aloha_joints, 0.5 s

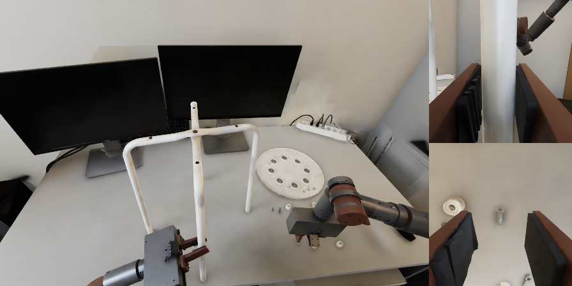R joints -54 50 33 -123 -127 -102 83, 452 -312 74, 0 1 -100, 6 100 1, 33. L joints -65 -89 129 -105 60 -33 -52, 365 22 225, 26 -93 27, -97 -25 7, 19. Torso joints 567. Base. Head 0 42. Camera 152 -2 761, 75 -1 -67, 0 -100 1
[-1.128, -1.554, 2.250, -1.826, 1.052, -0.583, -0.915, 0.27, -0.947, 0.880, 0.568, -2.150, -2.212, -1.777, 1.444, 0.45, 0.567, 0.000, 0.000, 0.000, 0.000, 0.732]

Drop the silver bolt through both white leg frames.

[-1.128, -1.554, 2.250, -1.826, 1.052, -0.583, -0.915, 0.00, -1.020, 0.889, 0.525, -2.061, -2.313, -1.675, 1.395, 0.44, 0.567, 0.000, 0.000, 0.000, 0.000, 0.730]
